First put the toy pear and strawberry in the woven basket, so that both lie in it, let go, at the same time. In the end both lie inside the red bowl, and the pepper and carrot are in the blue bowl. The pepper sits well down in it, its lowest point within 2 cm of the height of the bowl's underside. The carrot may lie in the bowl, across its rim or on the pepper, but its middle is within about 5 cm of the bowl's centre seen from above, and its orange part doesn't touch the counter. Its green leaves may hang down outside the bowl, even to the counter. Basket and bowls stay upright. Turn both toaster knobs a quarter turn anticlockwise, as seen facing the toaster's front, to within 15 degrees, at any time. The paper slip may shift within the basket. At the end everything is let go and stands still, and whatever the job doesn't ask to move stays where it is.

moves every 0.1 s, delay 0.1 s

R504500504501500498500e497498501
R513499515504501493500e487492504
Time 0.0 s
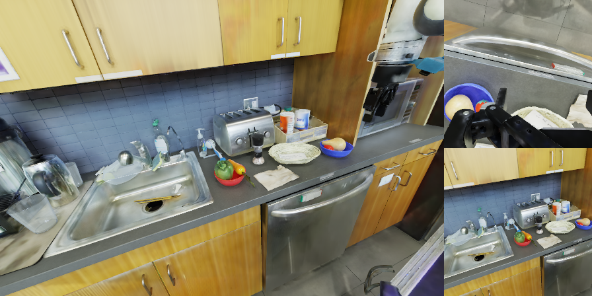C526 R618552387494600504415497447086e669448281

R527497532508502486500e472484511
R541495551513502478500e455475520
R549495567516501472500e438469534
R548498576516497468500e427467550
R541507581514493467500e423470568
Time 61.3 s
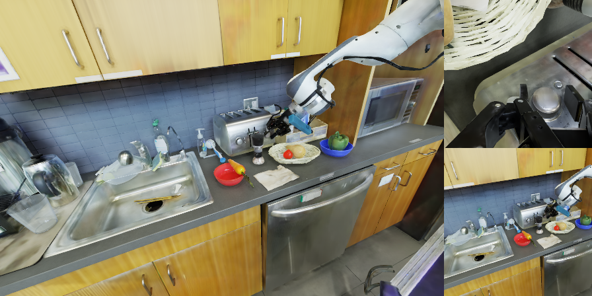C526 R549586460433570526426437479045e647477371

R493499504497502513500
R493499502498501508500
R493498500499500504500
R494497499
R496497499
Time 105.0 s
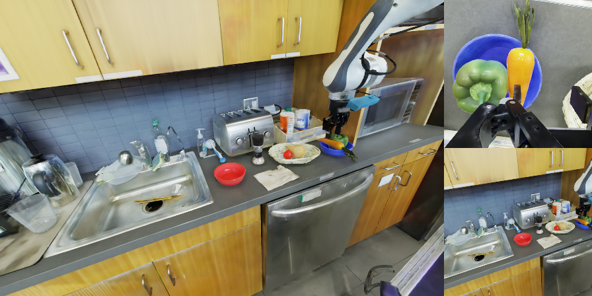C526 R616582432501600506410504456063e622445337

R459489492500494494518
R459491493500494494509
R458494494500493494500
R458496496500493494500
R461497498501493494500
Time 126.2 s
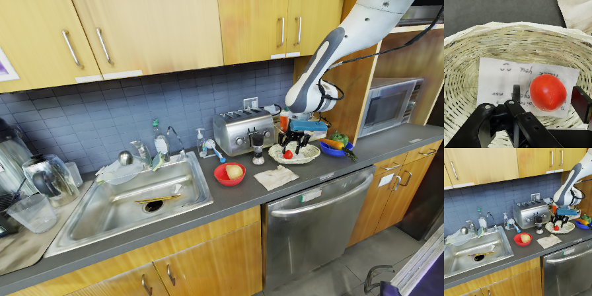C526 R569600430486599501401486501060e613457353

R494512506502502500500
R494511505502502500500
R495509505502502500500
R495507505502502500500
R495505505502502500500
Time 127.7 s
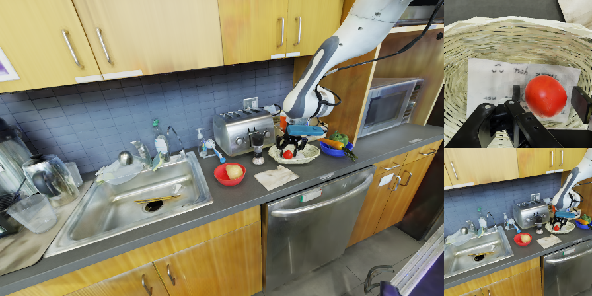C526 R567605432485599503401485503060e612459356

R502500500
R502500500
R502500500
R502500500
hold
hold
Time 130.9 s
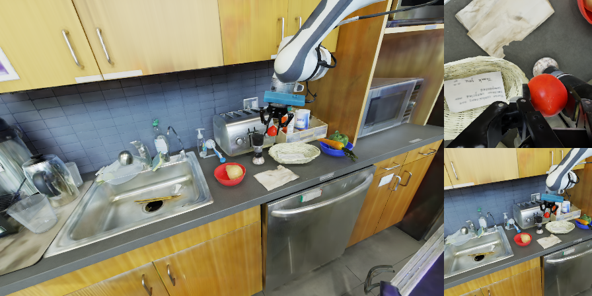C526 R543567421483598509407481532041e614444332

R460502475503519505490
R461503476503517504490
R460505477502517504490
R459507478502517504490
R459509481502517505490
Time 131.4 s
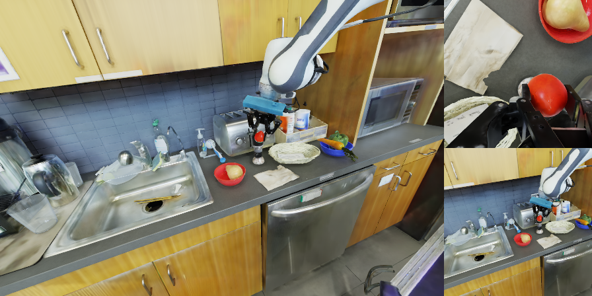C526 R528568411483597516418477552041e610445330

R458510482502517505490
R457510484502517505490
R457510485502517504490
R455509487502518504490
R454510487502518505490
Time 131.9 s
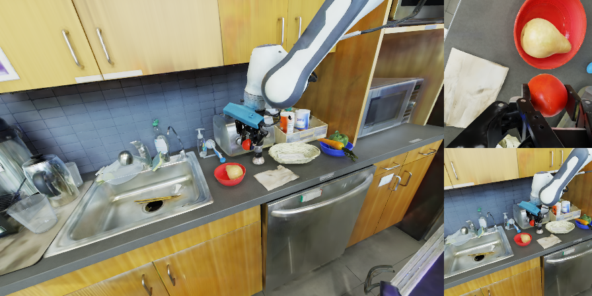C526 R514571402483596522432472568041e603447330

R452511489503520505490
R452512490503522506490
R451514493502519505490
R452516495502517504490
R456520507501511503490
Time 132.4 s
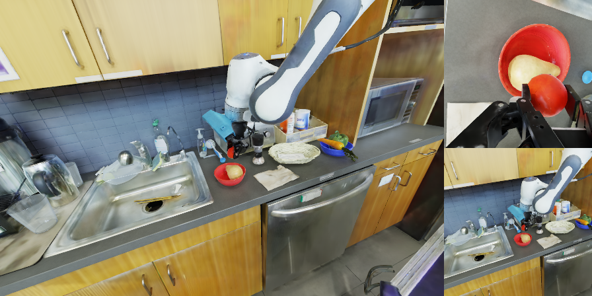C526 R498575395484595529453467582041e593451329

R461524517501506501490
R471531524
R479537527
R485530521
R488530514
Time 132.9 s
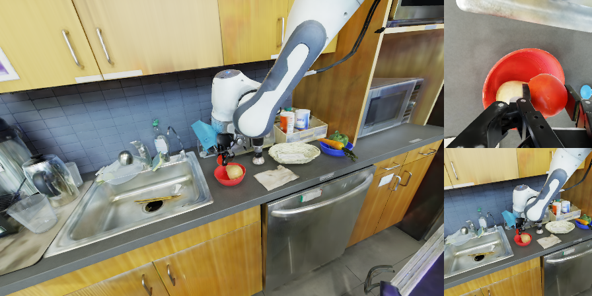C526 R488584399486594531459466585041e583460332

R489527509
R491526506
R492519504
R492516504
R492513504
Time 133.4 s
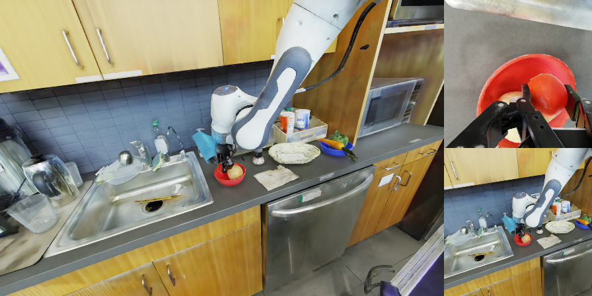C526 R487594401487594530459467585041e578466334

R493512503
R493512503
R493509503
R493509502
R493509502
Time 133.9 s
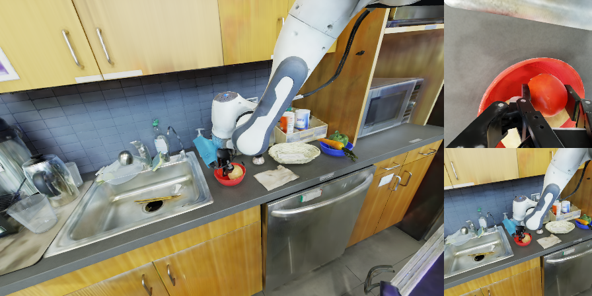C526 R487598402487594530459467585041e576469335

R494509502
R494508502
R493506502
R493503502
R493501502
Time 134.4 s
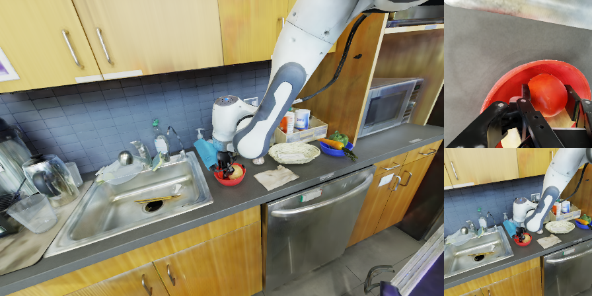C526 R487601402487594530459467585041e575471336

R493500502
R494500501
R495501501
R497501501
R498501500
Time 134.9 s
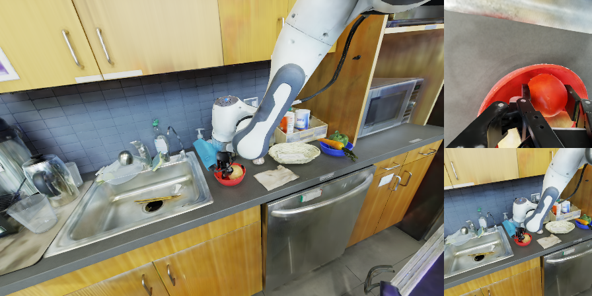C526 R486601402485594530459466585041e574471336

hold
hold
hold
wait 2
R501500500500500500515
R501499500500500500515
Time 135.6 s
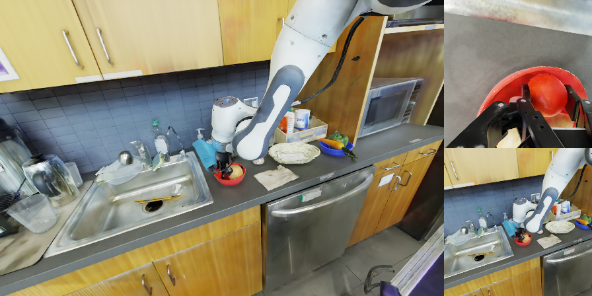C526 R485601402485594531459466585041e574472336

R501499500500500500515
R501499499500500500508
R503487495
R505474491
R509454484
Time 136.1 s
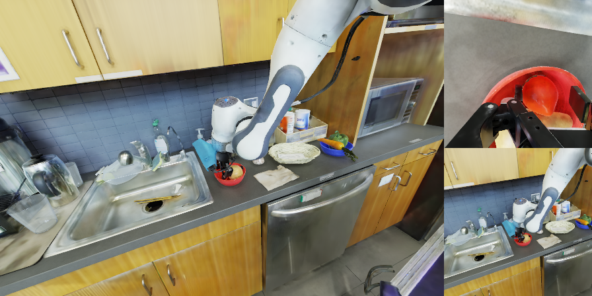C526 R485601402484594531459465585056e575470336

R514437477
R520432471
R524433466498501498500
R526436460498501497530
R527439456497501497530
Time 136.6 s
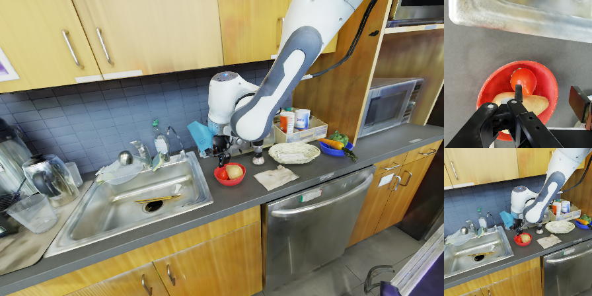C526 R484581398482593533460463584057e582460330

R524452460497500497527
R522463466497500498518
R519480476498500498508
R517492484498501498500
R514499488498501498500
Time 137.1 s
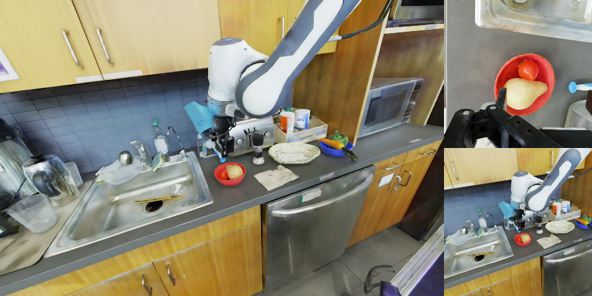C526 R488565388482593532460463584086e592450323

R512500491498501497500
R510499492
R509498492
R508497493
R506497494
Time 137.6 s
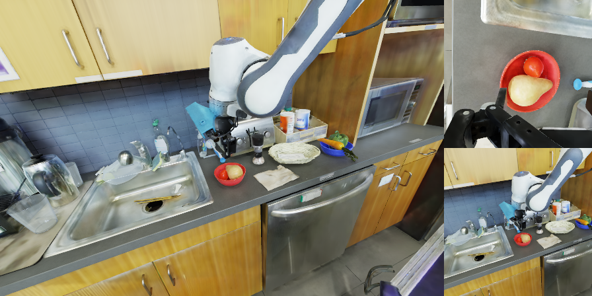C526 R490566387484594531460465585086e593449323

R504498497
R503499499
hold
hold
R499501501
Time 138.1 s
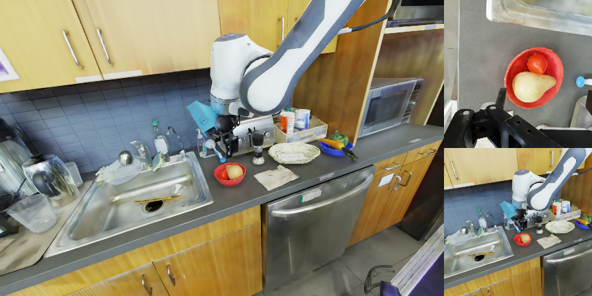C526 R491565385485594531460466585086e595448322

R498501501
R498501500
R498501500
R498501501
R498501501
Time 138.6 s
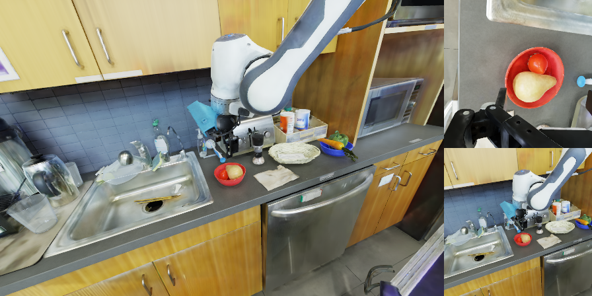C526 R492565385485594531460466585086e595448322

R498501501
R498501501
R498501501
R498501501
R498501501
